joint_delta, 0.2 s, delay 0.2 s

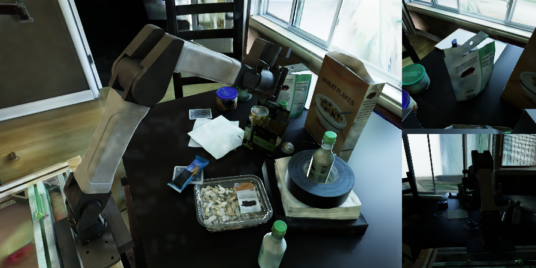R joints 5 128 98 0 -14 -8, 605 88 170, 82 32 -49, 36 -93 -1, 44. Camera 56 -397 634, 39 64 -66, 84 -54 -2

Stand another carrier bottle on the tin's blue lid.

R500502475543488502503
